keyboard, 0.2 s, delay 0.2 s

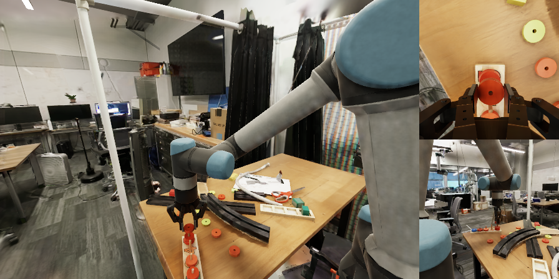R -84 431 492, 1 100 0, 98 -1 20, 34. Camera 512, -1 25 97, 100 3 0

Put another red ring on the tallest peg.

> a1 f9 x14
